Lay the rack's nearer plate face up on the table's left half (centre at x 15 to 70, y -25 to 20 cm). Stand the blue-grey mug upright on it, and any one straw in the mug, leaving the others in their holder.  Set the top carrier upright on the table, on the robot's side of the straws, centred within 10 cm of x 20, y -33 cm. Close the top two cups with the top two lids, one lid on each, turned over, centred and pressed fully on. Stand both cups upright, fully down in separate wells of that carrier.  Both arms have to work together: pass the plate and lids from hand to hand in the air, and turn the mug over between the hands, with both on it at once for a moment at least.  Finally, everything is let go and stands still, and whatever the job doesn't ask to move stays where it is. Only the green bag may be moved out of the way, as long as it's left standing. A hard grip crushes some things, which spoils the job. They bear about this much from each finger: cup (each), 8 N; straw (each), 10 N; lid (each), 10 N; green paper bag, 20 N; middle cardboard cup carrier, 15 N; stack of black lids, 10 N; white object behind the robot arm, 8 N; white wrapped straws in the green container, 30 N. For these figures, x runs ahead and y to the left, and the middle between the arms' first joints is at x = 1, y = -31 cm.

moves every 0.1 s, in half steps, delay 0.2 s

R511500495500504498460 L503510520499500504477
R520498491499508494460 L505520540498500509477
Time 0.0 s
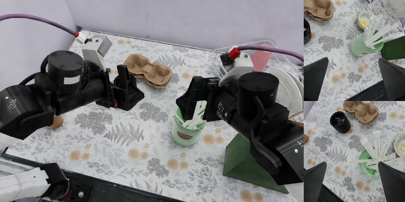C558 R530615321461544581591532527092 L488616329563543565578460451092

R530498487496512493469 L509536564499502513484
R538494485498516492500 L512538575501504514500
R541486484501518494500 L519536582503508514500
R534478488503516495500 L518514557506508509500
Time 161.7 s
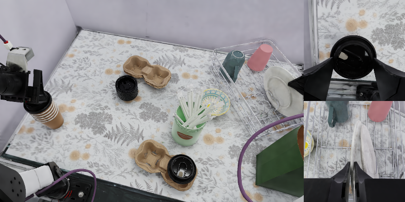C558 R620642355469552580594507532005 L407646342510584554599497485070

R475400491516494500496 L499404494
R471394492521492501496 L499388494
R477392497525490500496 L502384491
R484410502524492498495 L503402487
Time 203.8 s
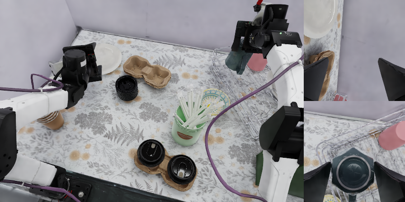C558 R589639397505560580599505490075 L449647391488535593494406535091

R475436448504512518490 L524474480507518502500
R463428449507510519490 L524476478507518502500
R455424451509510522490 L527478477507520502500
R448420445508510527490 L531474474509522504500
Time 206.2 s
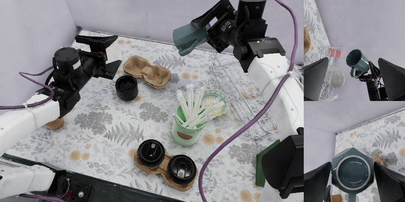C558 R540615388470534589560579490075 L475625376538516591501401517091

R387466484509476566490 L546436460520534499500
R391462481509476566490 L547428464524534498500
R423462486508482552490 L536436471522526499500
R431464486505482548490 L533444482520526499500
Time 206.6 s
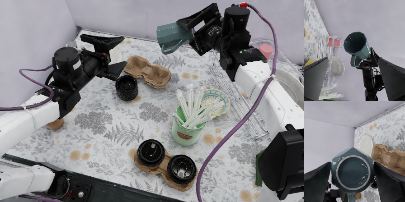C558 R526616387457524587539592495075 L481621371550512586502401513091

R439470486504484544490 L527454494518524500500
R441482485502484543490 L527456500518522500500
R452496487498486533490 L519468502516518500500
R454500486497486530490 L515474501515516501500
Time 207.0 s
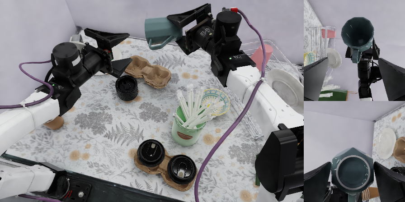C558 R518611385449512585522598499075 L486616370559507580501400508091

R460502489498486525490 L511472502515514501500
R463508492495488524490 L508468506515512501500
R465514492495488522490 L504470507515510501500
R466516494494490520490 L500472508515508501500
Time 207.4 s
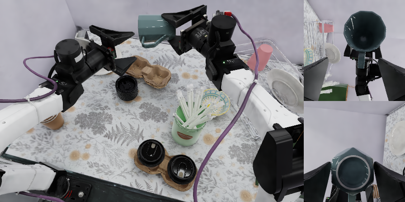C558 R513608384445506583511599501075 L489615370565505576501400507091

R467518491494490520490 L500474508515508503500
R468518493494490520490 L500474508515508503500
R472516494494490518490 L498474509515506501500
R479516497495492514490 L495478505513504501500
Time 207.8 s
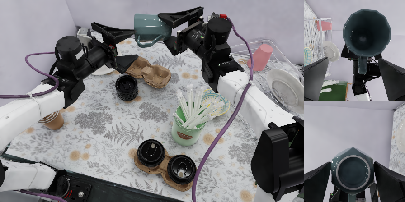C558 R510608383443502582505600501075 L490614371567504574501400505091

R485518497496492509490 L495480503513502501500
R487518499496494507490 L493480504511502502500
R487520499496494507490 L493480504511502502500
R489522498495494505490 L493482504511502502500
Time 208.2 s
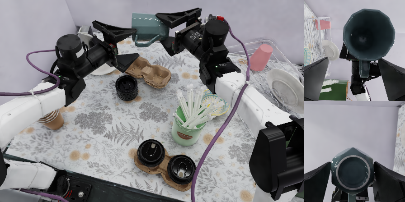C558 R509608382442500581501600501075 L490613371569503573500400503091

R489522498495494503490 L493484504509500502500
R491518498495496503490 L496490501507500502500
R493506498 L500496500
R497496497
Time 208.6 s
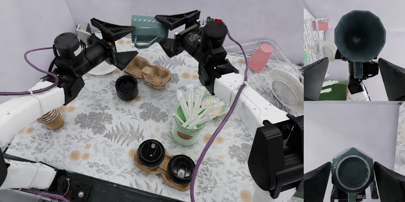C558 R508611383440501580499600498075 L490611372569500572501400500091

R500492498
R502492500
R504494501
R504496501
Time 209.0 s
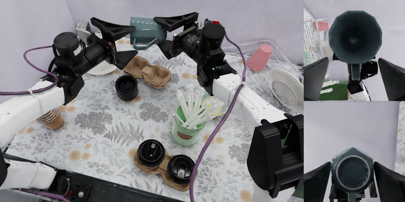C558 R507611382439501580498600498075 L490611372569500572502400499091

R504496501
R502496501
R502496501
R502496501
R502496501
R502496500 L499498504
R502496500 L500496508
R502496500 L500496518499496502500
R502496500 L500500527497496503500
R500496498 L502506534495494503500
R500496498 L503514536493496504500
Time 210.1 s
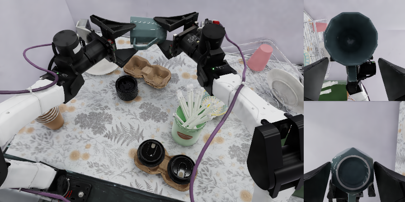C558 R507611382439501580498600498075 L490608373569498572501400496091

L503520536493496504500
L500518535495496503500
L499516529495496503500
L499512521
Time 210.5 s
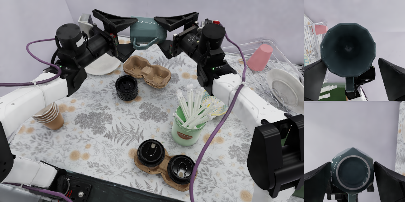C558 R507611382440501580498600498075 L491609378569499573501400498091

L500510516
L500510518
L499510523
R497498497 L500510525
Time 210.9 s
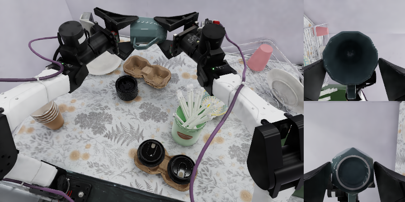C558 R507611383440501580498600498075 L491609380568500573502400498091

R497498495 L497510521
R494498493 L494510518499496502500
R492498492 L491510514499494502500
R492496492 L491510514499494502500
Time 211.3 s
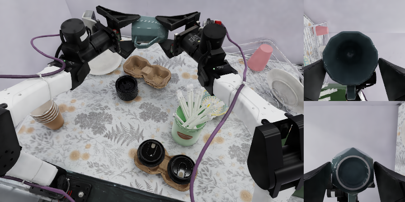C558 R508611383442501581498600498075 L493609382570500572502400499091

R492498492 L491510513499494502460
R492498494 L491510514499494502460
R492498494 L491502513500494502460
R492498494 L491502513500494502460
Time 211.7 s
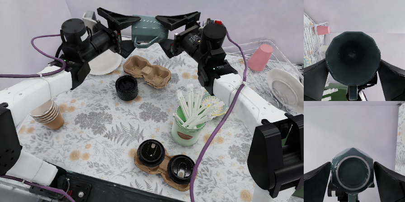C558 R508611383442500581498600498075 L493610382570501572502400499083

R492498494 L492502510500494502460
R492498494 L492502510500494502490
R492498494 L492502510500494500490
R492498494 L492502510500494500490
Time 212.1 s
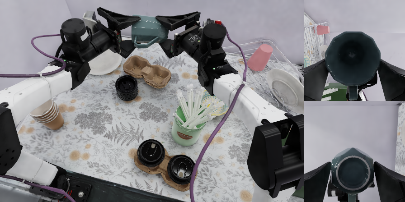C558 R508611383441501581498600498075 L493610382570501571502400500083

R494498493 L492502510500494500490
R494498493 L494502508500494500490
R495498495 L494502508
R495498495 L494502508
R497498497 L496500507
R498498499 L497500505
L497500503
